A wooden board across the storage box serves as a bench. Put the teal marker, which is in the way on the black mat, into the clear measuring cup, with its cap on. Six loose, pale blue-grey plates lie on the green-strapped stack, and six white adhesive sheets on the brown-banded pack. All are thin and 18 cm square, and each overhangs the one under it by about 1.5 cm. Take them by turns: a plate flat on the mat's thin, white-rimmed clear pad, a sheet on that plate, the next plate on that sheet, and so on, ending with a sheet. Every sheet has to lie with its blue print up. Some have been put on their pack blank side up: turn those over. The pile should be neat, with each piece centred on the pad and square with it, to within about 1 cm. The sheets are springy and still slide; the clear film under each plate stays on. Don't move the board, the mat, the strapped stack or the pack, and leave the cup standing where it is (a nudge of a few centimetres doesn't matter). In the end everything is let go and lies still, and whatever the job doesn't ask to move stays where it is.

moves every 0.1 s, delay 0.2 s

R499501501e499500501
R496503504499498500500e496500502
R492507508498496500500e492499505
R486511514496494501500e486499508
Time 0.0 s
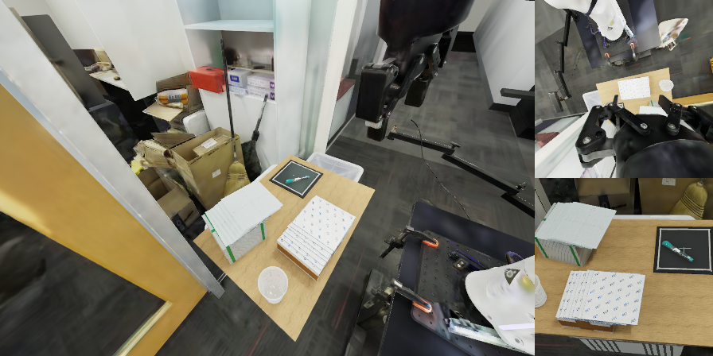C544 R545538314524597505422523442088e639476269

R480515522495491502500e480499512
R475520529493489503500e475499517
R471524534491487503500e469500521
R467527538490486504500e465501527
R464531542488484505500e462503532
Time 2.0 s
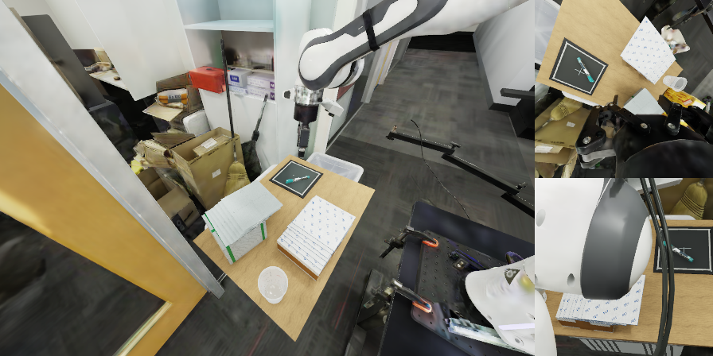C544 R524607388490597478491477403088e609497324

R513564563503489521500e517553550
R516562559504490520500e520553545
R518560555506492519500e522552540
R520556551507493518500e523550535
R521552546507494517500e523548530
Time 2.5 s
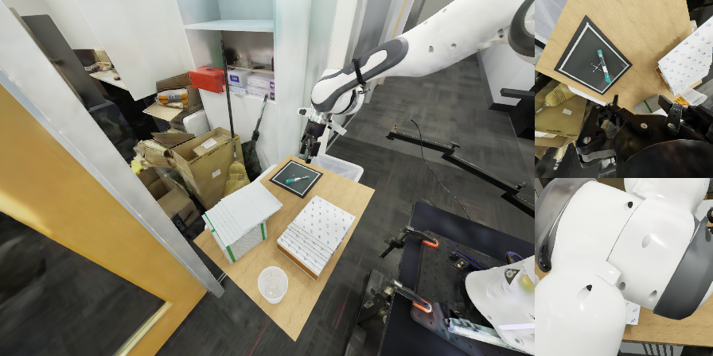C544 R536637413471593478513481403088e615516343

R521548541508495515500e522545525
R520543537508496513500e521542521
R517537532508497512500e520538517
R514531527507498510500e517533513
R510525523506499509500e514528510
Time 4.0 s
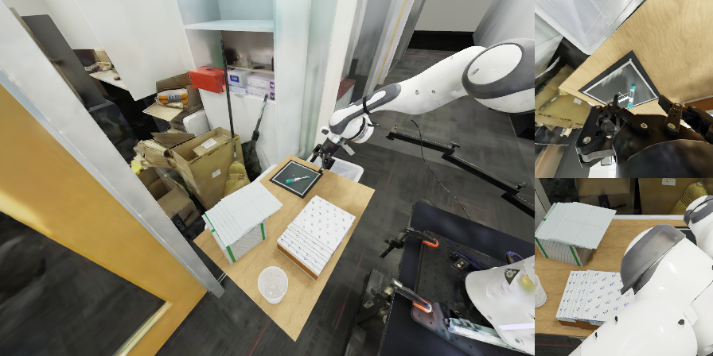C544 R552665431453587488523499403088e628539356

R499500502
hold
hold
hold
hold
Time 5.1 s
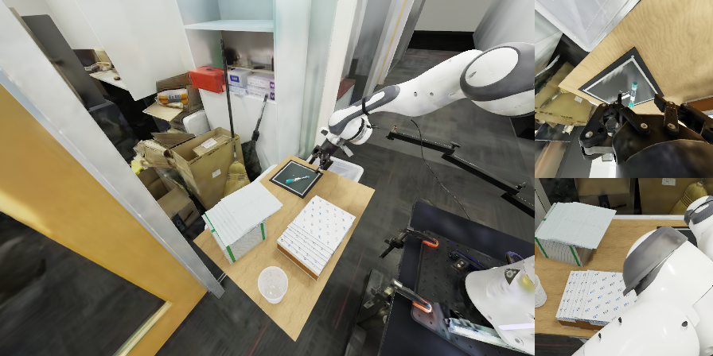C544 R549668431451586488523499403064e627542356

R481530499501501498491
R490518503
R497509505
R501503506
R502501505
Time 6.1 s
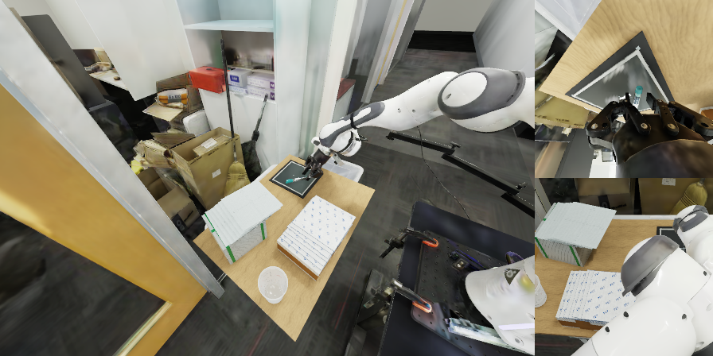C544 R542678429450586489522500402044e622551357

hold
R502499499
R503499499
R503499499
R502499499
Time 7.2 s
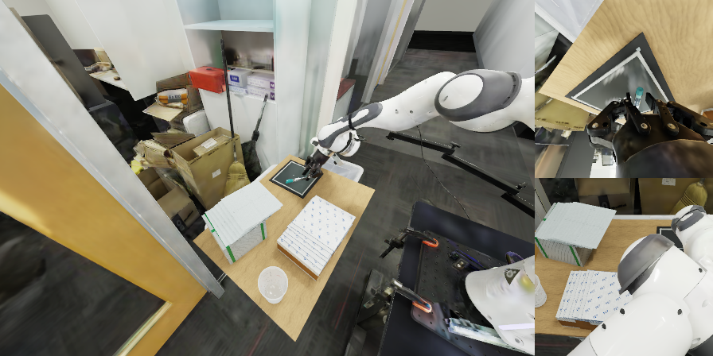C544 R542679430452587489522500402030e621551356

R500482497499500501480
R499465495499500501485
R495440484499500501485
R492420472499499501485
R488413453
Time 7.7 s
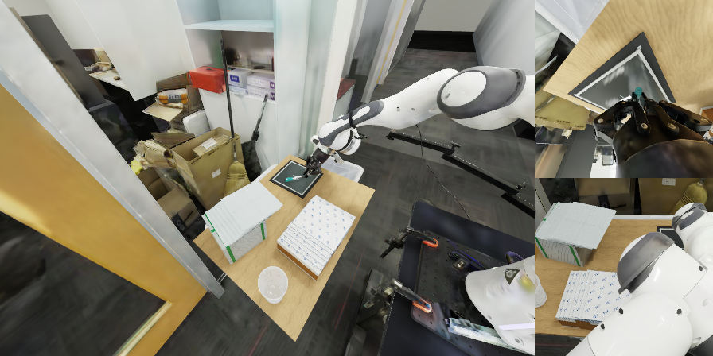C544 R542675431452587490522501402015e621547356

R487413439
R486422425497502499490
R485430418497504499490
R484441413490514497490
R483448411483522496490
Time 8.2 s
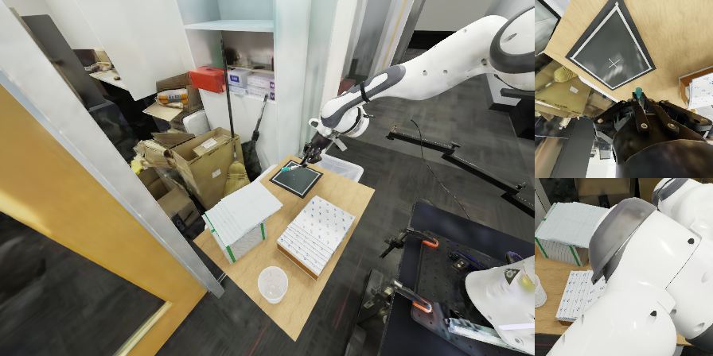C544 R534645416452587487523498403015e623522349

R483455413474533492490
R481461416467541489490
R479466417462546486490
R476468419459548484490
R476472421459548481490
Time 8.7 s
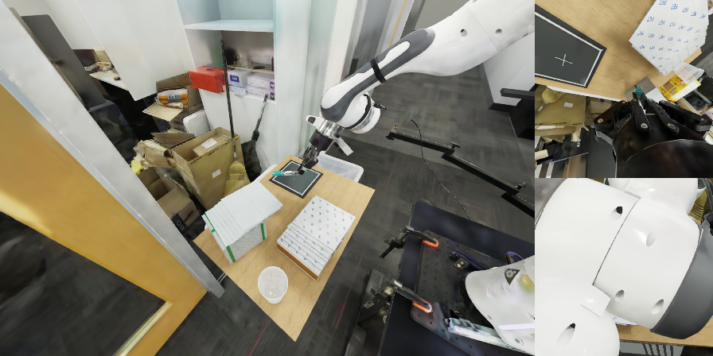C544 R525628384453585476488467406015e621501334

R476475423458548478490
R475479424459547476490
R474482424459547474490
R473485424460546471490
R472488423460545469490
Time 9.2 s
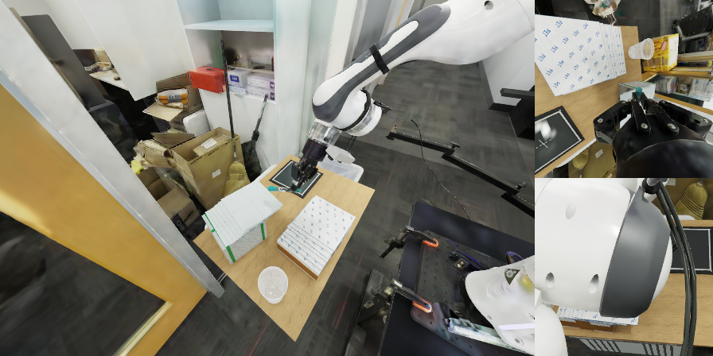C544 R515619353456580458430441460015e615493322

R471491421461543467490
R469493419461542466490
R468498416467536470490
R466501414473530474490
R467506420482520483490
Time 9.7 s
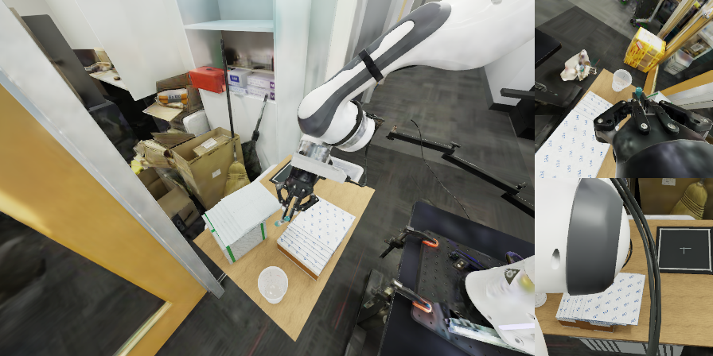C544 R505617322462572442408475530014e608492316

R467509427489513491490
R472511446495509497490
R477511461497506499490
R483508480499505500490
R486505493499505501490
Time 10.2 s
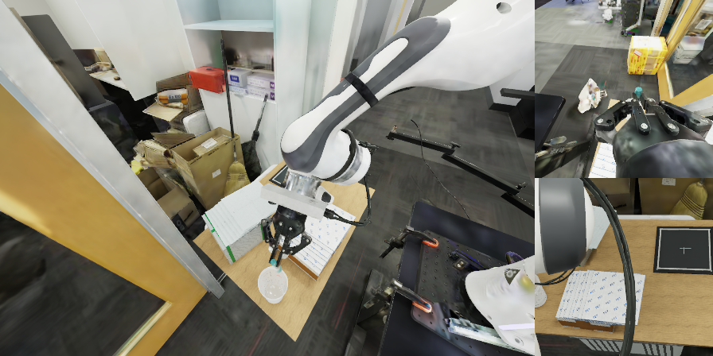C544 R497618293465567435413501549014e601492311

R488503499499505502490
R488501500499504502490
R489501500499504502490
R489501500499504502490
R490500499500503502490
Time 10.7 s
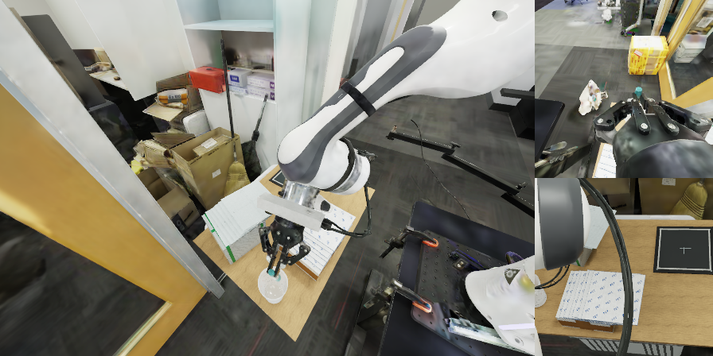C544 R495620290464567435413502550014e599493310

R492500499
R494499499
R496499501
R498500501
R499500501
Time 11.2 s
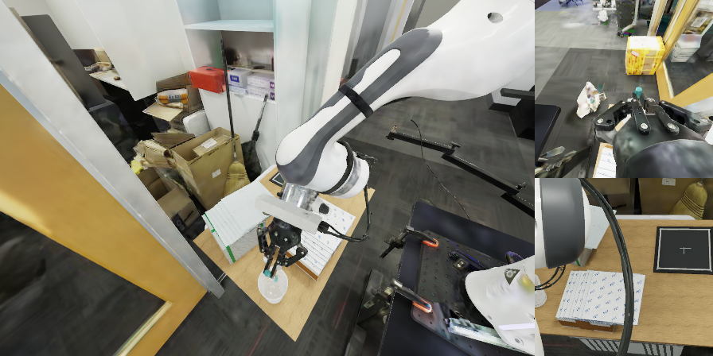C544 R493620290462567436415502553014e599494311

hold
hold
hold
R499515500
R497531499
R497550498
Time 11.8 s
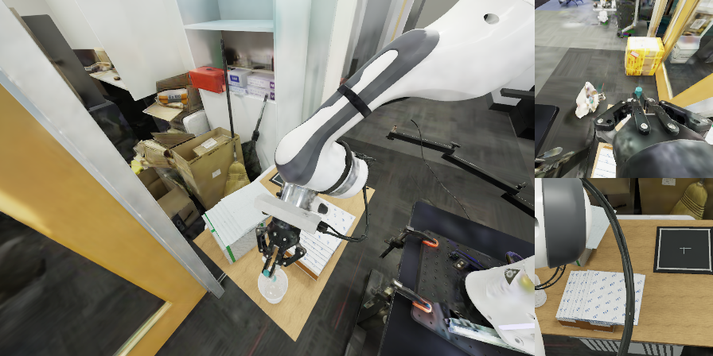C544 R493620290461567436415501553014e598495312

R497564497
R496570497
R496570499
R495558500
R494545500
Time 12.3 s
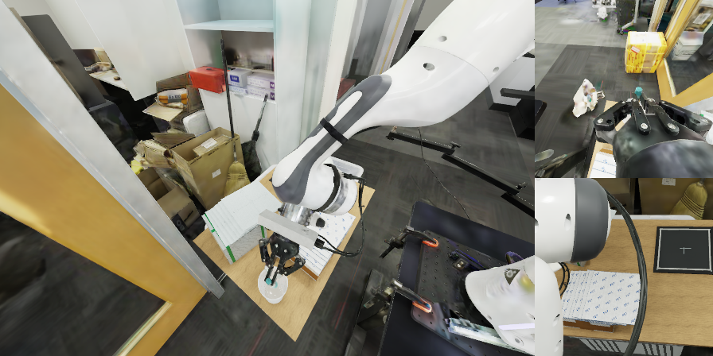C544 R493637290461567437415501553014e592504319

R494527501
R495513501
R496505501
R498501501
hold
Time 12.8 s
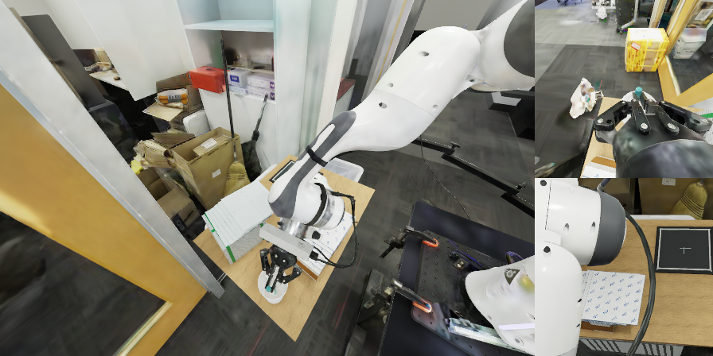C544 R492651289460565435415501553014e587516326

R501502500
R502502500
hold
R502499501
R501497501
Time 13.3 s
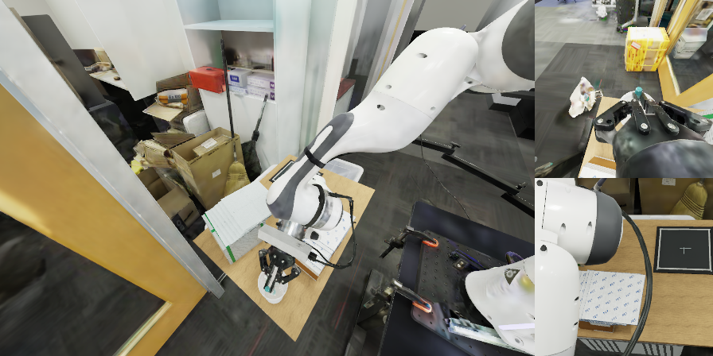C544 R492652289461566436415501553014e586516325

R501497501
R502498500
R502499499
R503500498
R503500498
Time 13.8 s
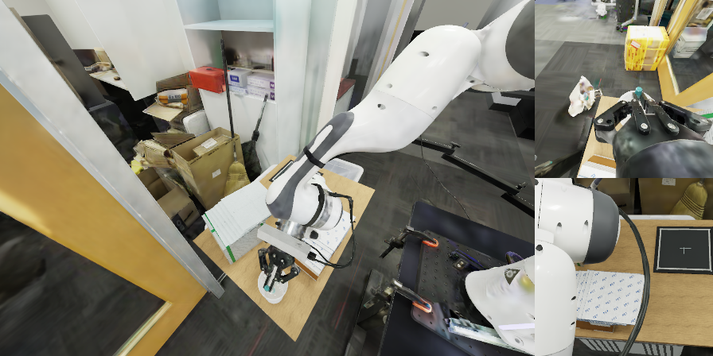C544 R491651290461567437415500553014e585516325

R503500498
R503500499
R502499499
hold
hold
hold
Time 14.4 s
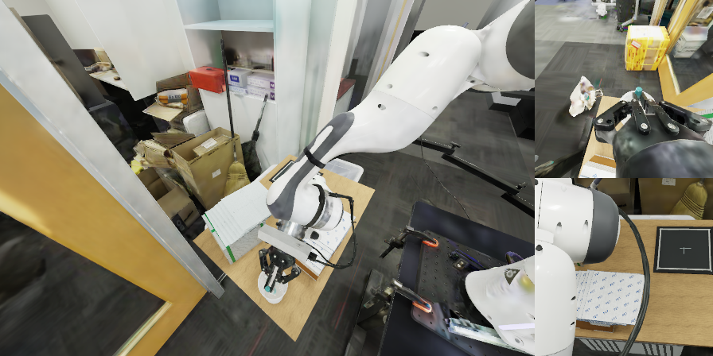C544 R492652290461567437415501553014e585515324

hold
hold
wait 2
R500500500499500500525
R500501500499500500525
R500500500499500500525
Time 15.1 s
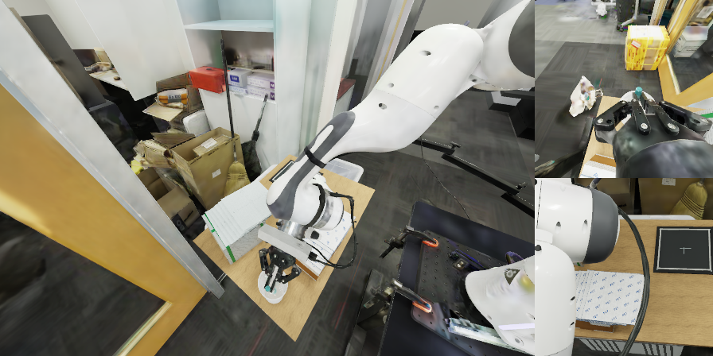C544 R492651290461567437415501553015e585515324

R500500500499500500515
R504484508499499500505
R509468517
R514454540497505498500
R520446560494510495500
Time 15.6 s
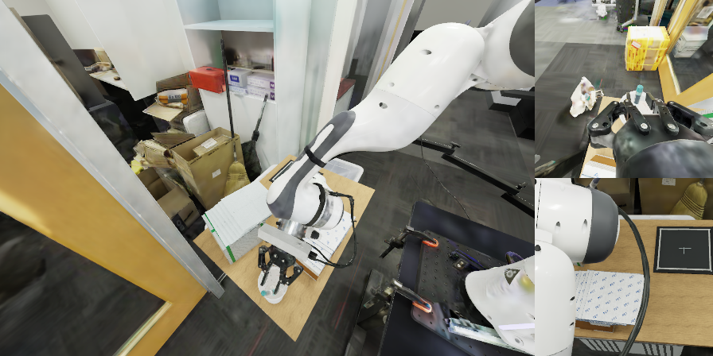C544 R492649291461566436415502553039e588513324

R525452577486522487500
R528463585478532481500
R527476586471538477500
R523486584466542476500
R516491583461543476500
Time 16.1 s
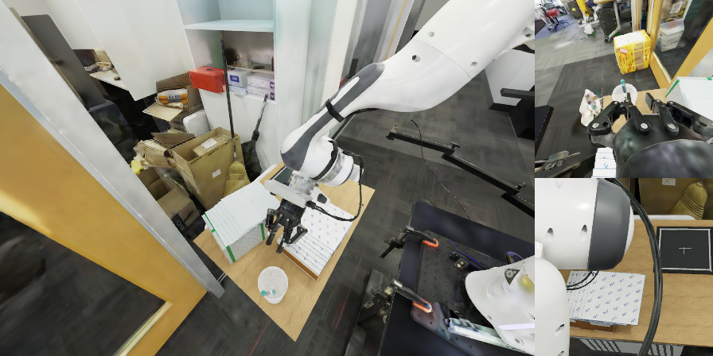C544 R498633315453562437433522571039e598504324

R509493583458543476500
R505495585455541477500
R502499588453540478500
R501503591453537480500
R501506595454533481500
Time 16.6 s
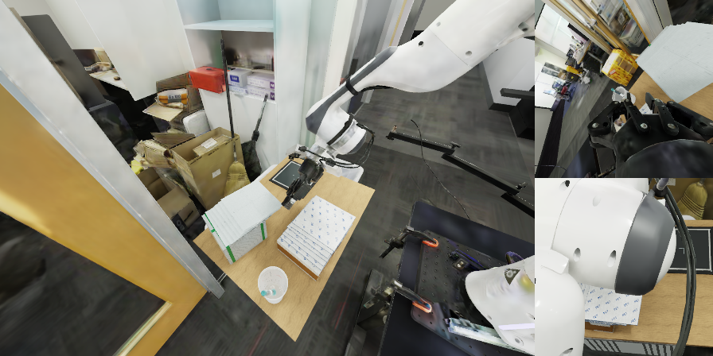C544 R508626347437549440491572569039e607505332

R498510590464524487500
R495512584474516492500
R488516563485509497500
R483520544492503499500
R485521524497500499500
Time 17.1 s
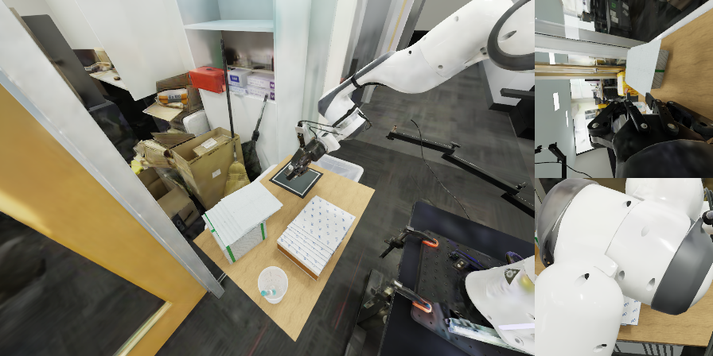C544 R511624379425536445527593525039e611517343

R489520513
R493517507
R496515505
R497514504
R498514504
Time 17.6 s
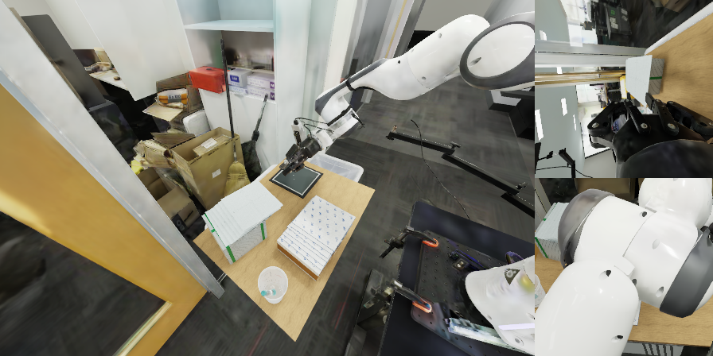C544 R508625387423534446528594519039e610525347

R498513503
R498509502
R498505501
hold
R499497500
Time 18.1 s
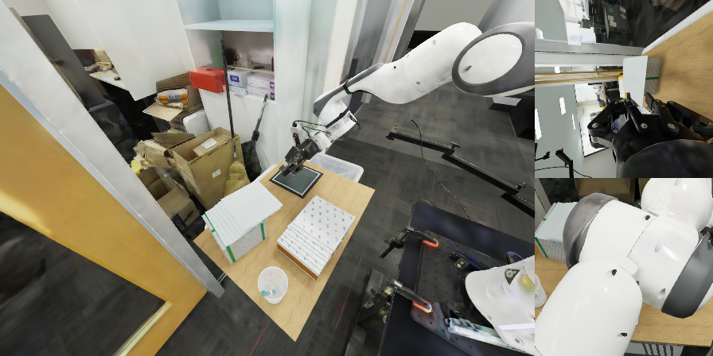C544 R508629387424535445529594520039e609528348

R500496500
R501497499
R502498499
R502498499
R502498499
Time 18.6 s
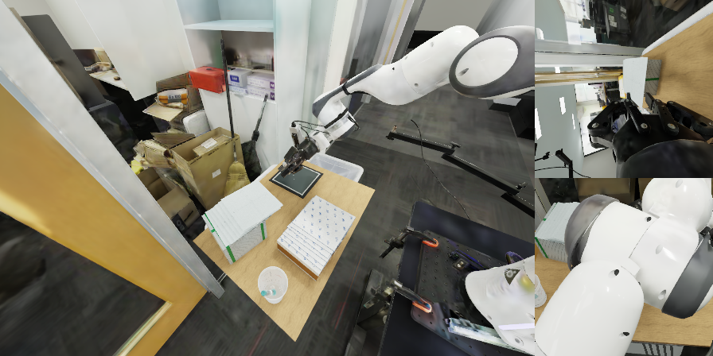C544 R507629388424535445528594520039e608530348

R502498499
R502498499
R502498499
R496508494
R490519489
R481531483
R473542479
R467546478
R464545480502502501500
R466535487503503501500
R470526494503504502500
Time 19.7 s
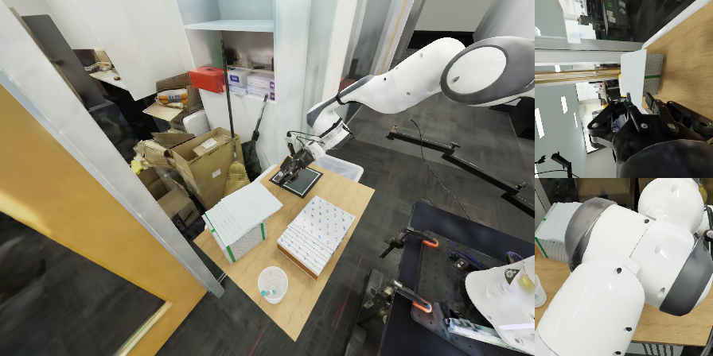C544 R501637379426534442529594518039e606533348

R478517502503504502500
R485511507503504502500
R489509510503504502500
R490508510503504502500
R490509509503504502500
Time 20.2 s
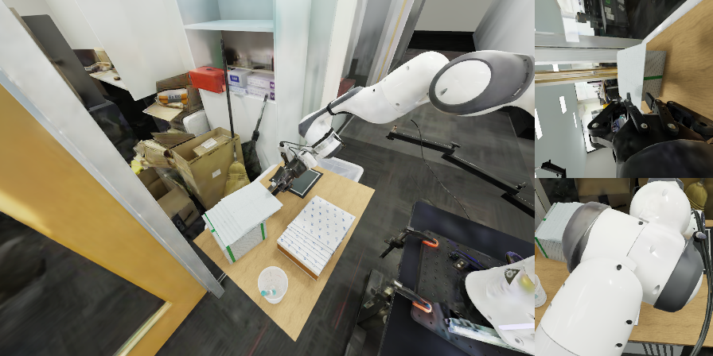C544 R495643374426534442529594518039e602538348

R491510508503504502500
R492509505502503502500
R494507503
R496504501
R498502501
